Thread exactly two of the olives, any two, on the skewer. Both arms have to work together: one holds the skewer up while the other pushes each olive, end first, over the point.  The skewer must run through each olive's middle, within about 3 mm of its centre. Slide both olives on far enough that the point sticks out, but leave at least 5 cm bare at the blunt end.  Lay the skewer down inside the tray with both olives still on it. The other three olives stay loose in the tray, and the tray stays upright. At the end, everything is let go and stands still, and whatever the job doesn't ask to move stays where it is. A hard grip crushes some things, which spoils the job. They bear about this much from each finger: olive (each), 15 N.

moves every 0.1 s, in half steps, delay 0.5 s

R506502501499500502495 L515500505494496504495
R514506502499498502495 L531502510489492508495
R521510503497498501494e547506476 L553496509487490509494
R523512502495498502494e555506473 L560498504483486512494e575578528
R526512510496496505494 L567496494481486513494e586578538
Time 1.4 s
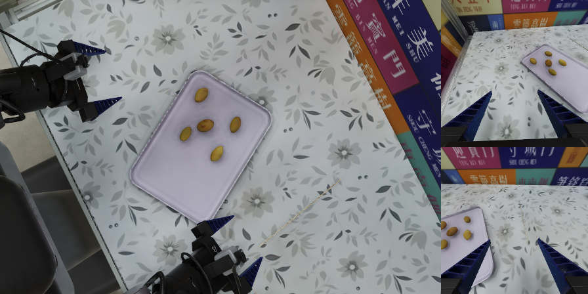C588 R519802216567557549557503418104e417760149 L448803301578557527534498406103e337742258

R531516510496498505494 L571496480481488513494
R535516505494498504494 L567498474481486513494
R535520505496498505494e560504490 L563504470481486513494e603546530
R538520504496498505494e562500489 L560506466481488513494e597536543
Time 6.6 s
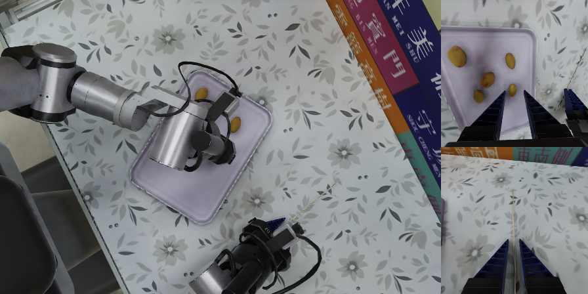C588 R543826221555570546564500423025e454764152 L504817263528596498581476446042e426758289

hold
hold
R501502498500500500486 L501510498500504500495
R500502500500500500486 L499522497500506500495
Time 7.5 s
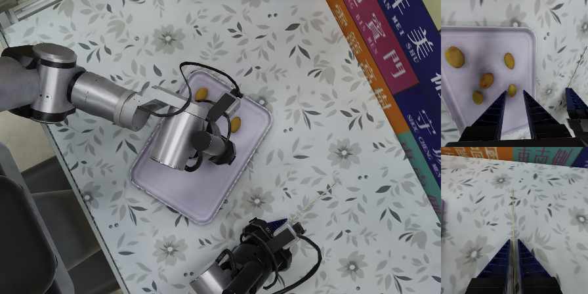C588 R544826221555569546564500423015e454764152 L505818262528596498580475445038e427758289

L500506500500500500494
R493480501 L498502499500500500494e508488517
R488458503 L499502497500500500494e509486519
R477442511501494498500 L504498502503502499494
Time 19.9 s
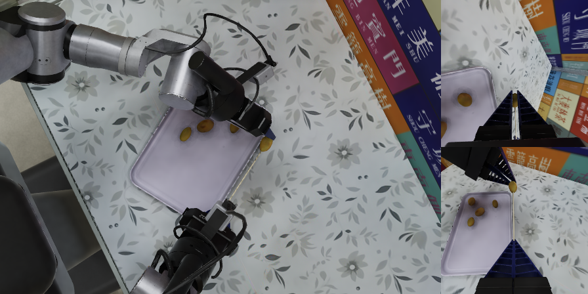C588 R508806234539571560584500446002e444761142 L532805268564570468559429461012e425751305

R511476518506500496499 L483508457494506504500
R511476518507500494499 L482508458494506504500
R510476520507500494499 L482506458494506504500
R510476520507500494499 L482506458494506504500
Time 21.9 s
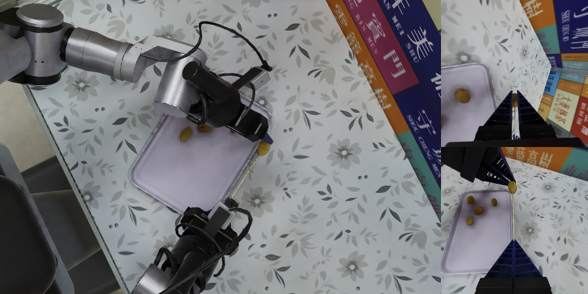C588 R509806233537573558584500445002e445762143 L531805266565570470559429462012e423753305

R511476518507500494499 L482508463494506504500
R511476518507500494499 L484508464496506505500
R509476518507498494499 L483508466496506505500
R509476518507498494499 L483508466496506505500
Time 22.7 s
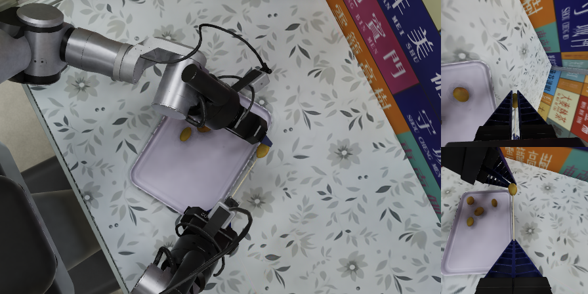C588 R509806234537573558584501445002e445762143 L531805264564570469559429461012e423753305

R503492508 L492504489
R502492505 L492504489
R502492505 L490506489
R502492505 L491506487
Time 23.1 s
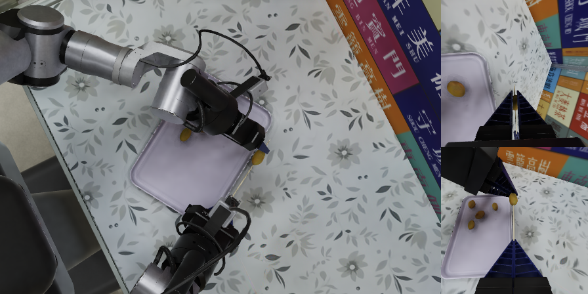C588 R510804235539570559584500445002e446762144 L529805261563570467559429462011e423753305

R502492505 L491504487
R504492506 L491504487
R504492506 L492504485
R504492506 L490504484
R504492506 L490506484
R502492505 L491506482
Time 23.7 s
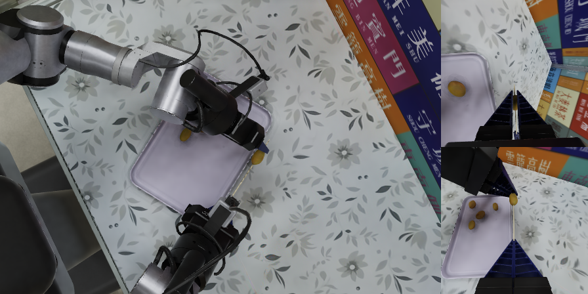C588 R509804236539570560584501445002e446762144 L529805261563570467559429462011e423753305

R504492506 L489504482
R504492506 L489504482
R504492506 L491506482
R504492506 L491504482
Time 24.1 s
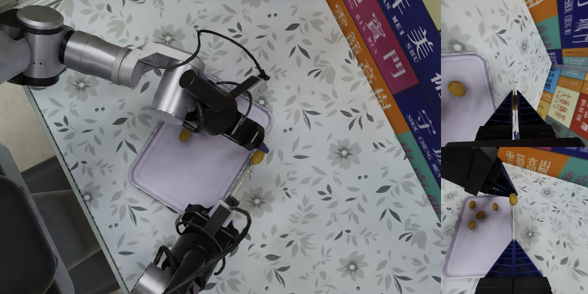C588 R509804236539570560584501445002e446762144 L529805261564570467559429462011e423753305

R504492506 L491504482
R504492506 L491504482
R504492506 L491504482
R504492506 L491504482
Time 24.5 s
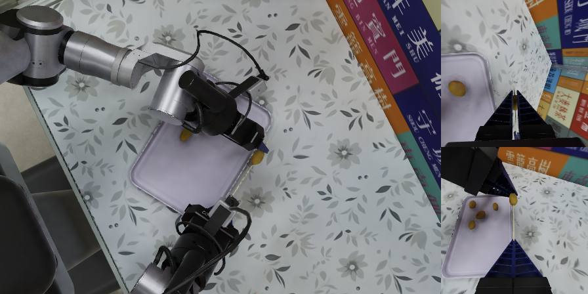C588 R509804236538570560584501445002e446762144 L529805261564570468559429462011e422754304

R504492506 L491504482
R501496503 L487508476
R500498500 L483512470
R499500497 L481514465
L482510467
R505494504 L484506468
R506492507 L485504466
R506490507 L482504463496504503500
R506490507 L480502462496506503500
R506490507 L480502462496506503500
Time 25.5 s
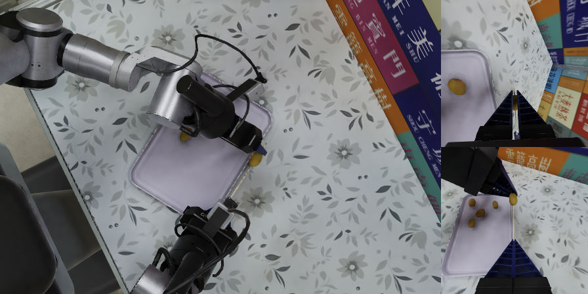C588 R508805234538571559584501445002e445762143 L528806260564570468559429462011e422754304

R502494505 L488502479
R502494505 L488504479
R502494505 L486504474
R502494505 L485504471
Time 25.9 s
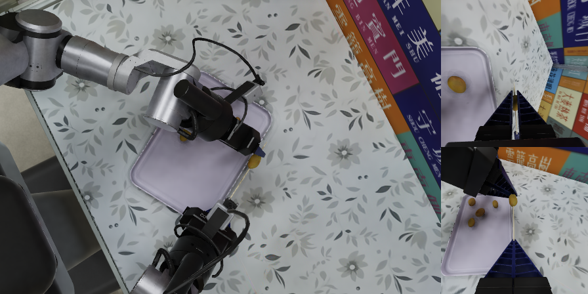C588 R509805234538571559584501445002e444761143 L527807257564570468559429461011e421755303

R504494506 L484502468495504502500
R504494506 L481502465495504502500e497500501
R506492507 L482502463495504502500e499500502
R506490507 L481500460496506503500
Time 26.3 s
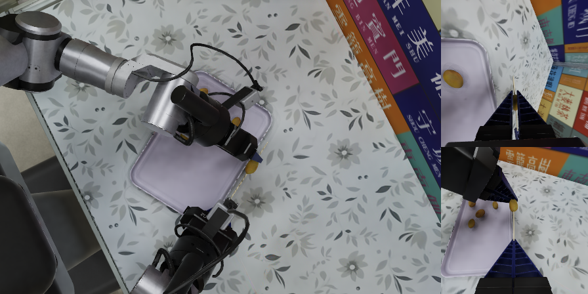C588 R509805234539570560584501445002e444761143 L526807256564570468559429461011e420756303

R507488508 L482498458495506502500
R506492507 L488500470
R501496503 L494504493
R501496503 L494504493
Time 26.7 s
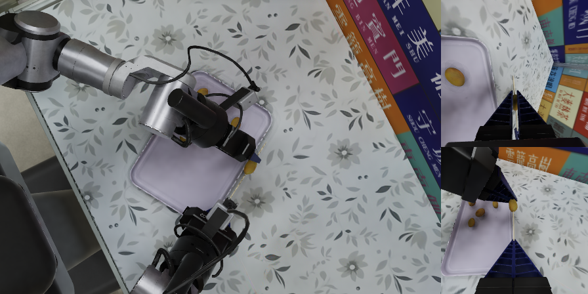C588 R508805234538571559584501445002e444761143 L525807256564570469559429462011e420756303

R501496503 L494504493
R501496503 L494504493
R501496503 L494504493
R501496503 L494504493
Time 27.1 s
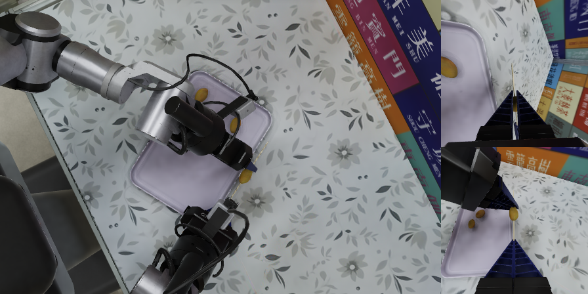C588 R509804235539570560584501445002e444761143 L523807251563570467559429461009e420756303

R501496503 L494504493
R500500500 L494504495
R497504496 L494506495
R496506494 L494508495
R495508491 L495508497
R496508494 L496506500
R496506494 L497506501501500503522
R497504496 L498504504501500503522
R498506495 L503500504500500500512
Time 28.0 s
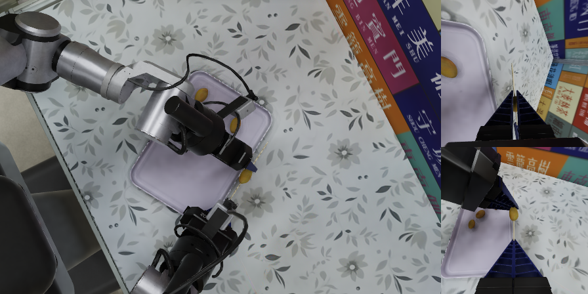C588 R509805235539569561584501445002e444761142 L523807251563570466558429461009e419756303

R497504496 L505500504
R497504496 L502500505
R497504496 L501498503
R499504497
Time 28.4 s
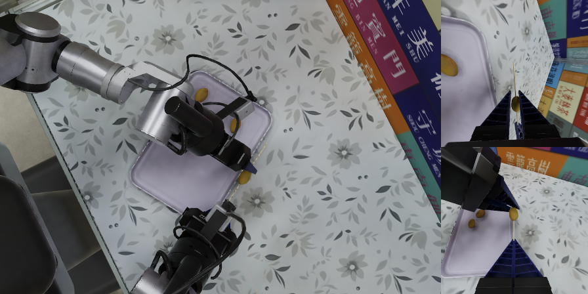C588 R509805234539569561584501445002e443761141 L522808250562571466559429461024e419756302

hold
hold
L497496501
L496492500
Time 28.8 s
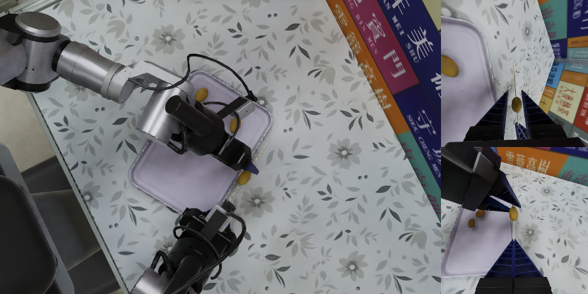C588 R508805234539569561584501445002e443761141 L522808251562570466559429461031e419756303

L496494500
L496496500
L494494499
L496494500
L497498501500500500495
L498502504500498500495
L497502501500498500494
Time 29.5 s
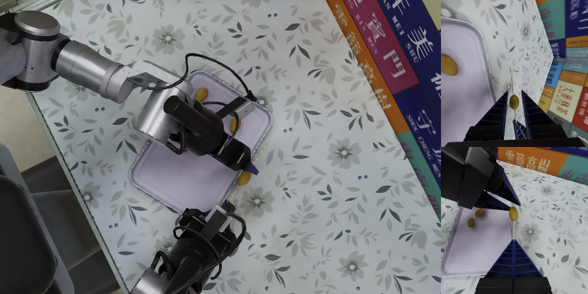C588 R508806234539569560584501445002e443761141 L522806250562570466559429461031e419756303

L498502499500500500494
L498502499499500502494
L500502500499500502494
L502500501500500500494
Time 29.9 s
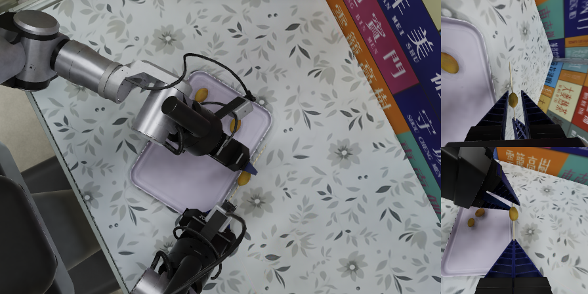C588 R508806234539569560584501445002e443761141 L522805250562570466559429461028e419756303

L502498501500500500494
L500498500500500500494
hold
hold
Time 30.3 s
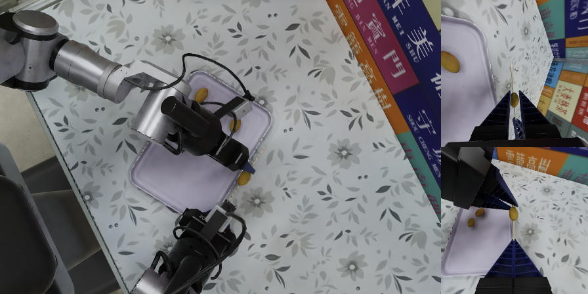C588 R508806234539569560584501445002e443761141 L521806250562571466559429462019e418756303

hold
hold
hold
hold
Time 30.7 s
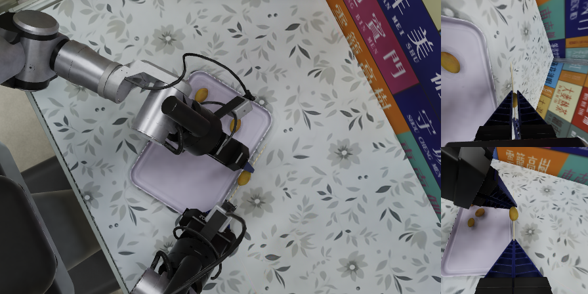C588 R508806234539569560584501445002e443761141 L521806251562571466559429462011e419756303

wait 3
L502502501
L504502502
L505502504500500500512
L506502507501500498512
L490488526501500498516
L473476547502500501510
L471486557509494513508
L476498555516488523500
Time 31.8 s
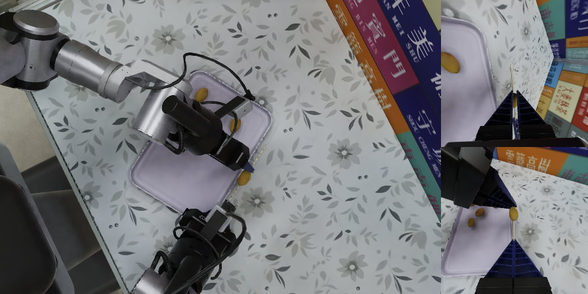C588 R508806234539569560584501445002e443761141 L521806251562571466560429462013e418756304

L486502553519486525500
L489510557519486525500
L490520555519486526500
L491528553520486529500
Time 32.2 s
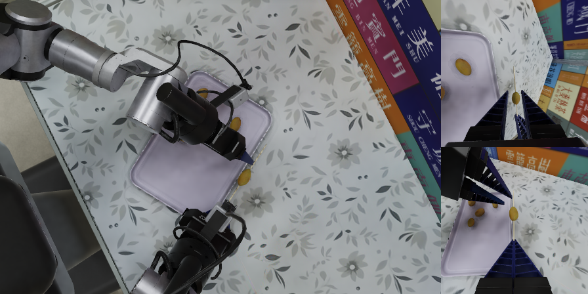C588 R508806234539569560584501445002e443761141 L518803257561572467561431461031e417754308

L497518530512492517500
L500520524509492513500e522496482
L494528528512490517500
L498524528512490517500
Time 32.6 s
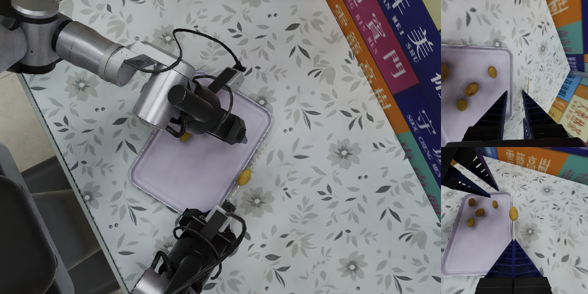C588 R508806234539569560584501445002e443761141 L515804269549586483577449461034e422750309

L499516517508496511500
L500516509506496507500
L498520508506496507500
L499520506506498507500
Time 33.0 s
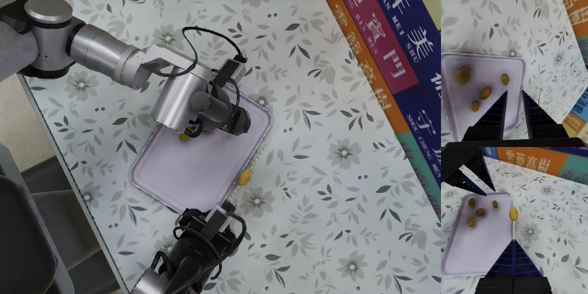C588 R508806234539569560584501445002e443761141 L514809275537593495585464463034e429748307

L499516506504498506500
L499514506503498504500
L499514506505498504500
L500514504505498504500
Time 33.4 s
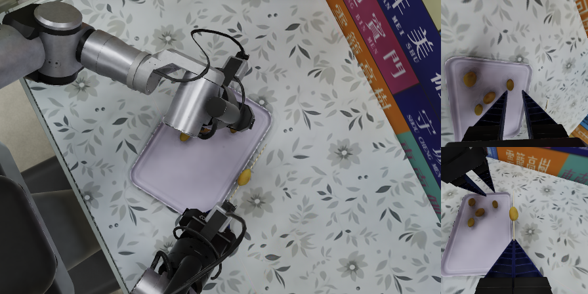C588 R508806234539569560584501445002e443761141 L514812278530595501589472465034e433746304

L500512504503498504500
L500510504
L501504503e507490503
Le506490505
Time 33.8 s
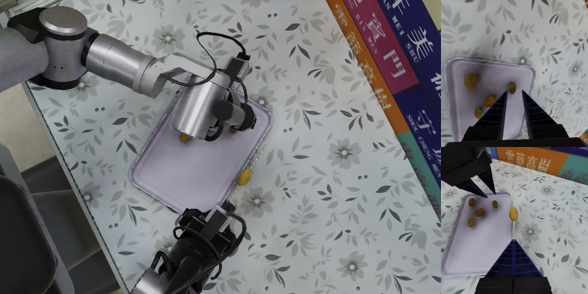C588 R508806234539569560584501445002e443761141 L514815279527596504591476465034e435746302

L500502504
hold
hold
L500512500
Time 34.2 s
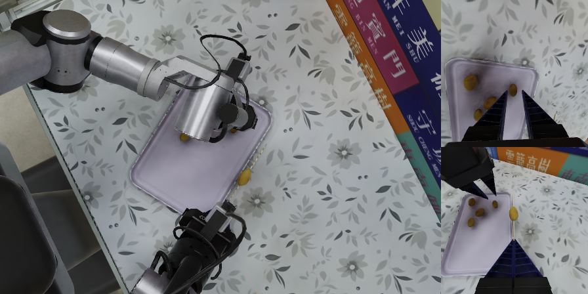C588 R508806234539569560584501445002e443761141 L514817280525597505592478466034e436745301

L501522498
L498520499
L497518501501500503495
L500516500501500503495
L500514500
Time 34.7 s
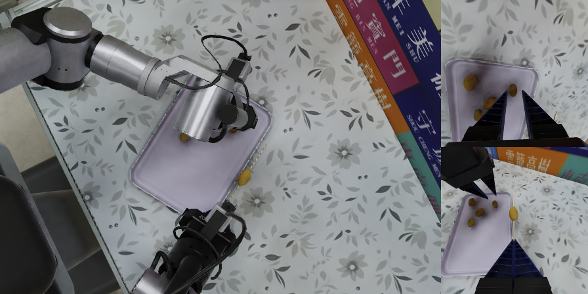C588 R508806234539569560584501445002e443761141 L514817280525597506591478466034e437744301

L502512501
L500512500
L498512499e502494505
L497512501e503492508
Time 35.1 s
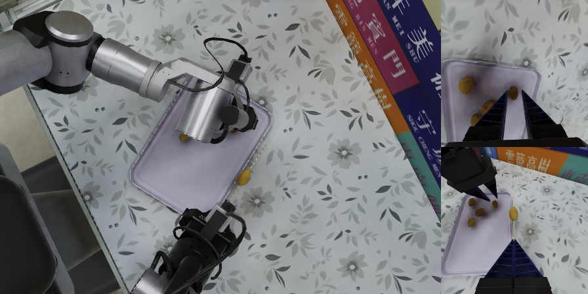C588 R508806234539569560584501445002e443761141 L514821280524597506592479466031e437745300

L500506504501500498495
L499504502500500500495
L497504501500500500494
L497504501500500500494
